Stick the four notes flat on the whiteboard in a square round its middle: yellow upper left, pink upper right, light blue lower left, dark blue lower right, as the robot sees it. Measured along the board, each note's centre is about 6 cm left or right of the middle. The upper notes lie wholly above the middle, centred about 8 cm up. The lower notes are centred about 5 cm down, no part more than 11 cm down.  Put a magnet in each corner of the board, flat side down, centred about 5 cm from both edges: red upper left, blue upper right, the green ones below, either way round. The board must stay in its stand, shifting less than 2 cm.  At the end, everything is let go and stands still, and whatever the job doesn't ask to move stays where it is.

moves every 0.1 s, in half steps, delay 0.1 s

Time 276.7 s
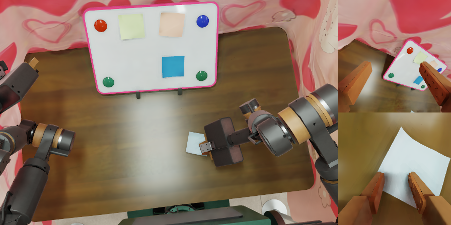C580 R529781265451586487472499596026e552643267 L412692312511565575582451531053e408721272

R509500491
R509500493500498498500
R511500489500496500500
R512498485
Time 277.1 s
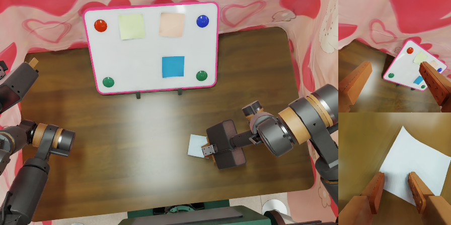C580 R531781263452586485470499595026e552643267 L412692312511565575582451531053e408721272

R512498485500496500500
R514500485
R509500493
R507500493500498498500
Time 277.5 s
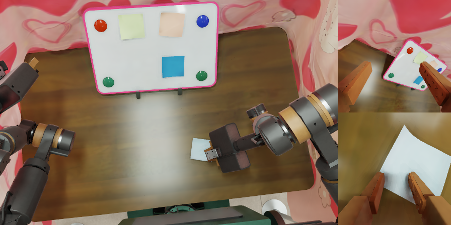C580 R533781260452586484468500595026e552643267 L412692312511565575582451531053e408721272

R507500489
R509500489500496500500
R509500491
R507500493
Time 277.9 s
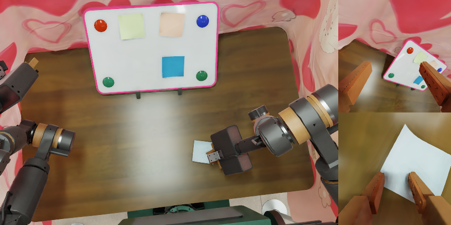C580 R535781258453587483466500594026e552643267 L412692312511565575582451531053e408721272

R507500493500498500500
R507500495
R503502494
R501506494500498500500
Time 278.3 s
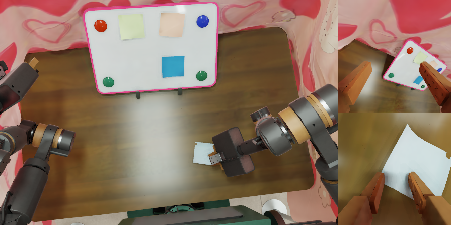C580 R536781257454587483465500594026e552643267 L412692312511565575582451531053e408721272

R501506494
R502502496
R504498496
R506496497
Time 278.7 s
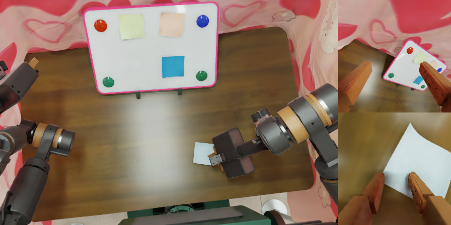C580 R536781256453587483465500594026e552644267 L412692312511565575582451531053e408721272

R506496497500498500500
R504498496
R502504496
R501506494
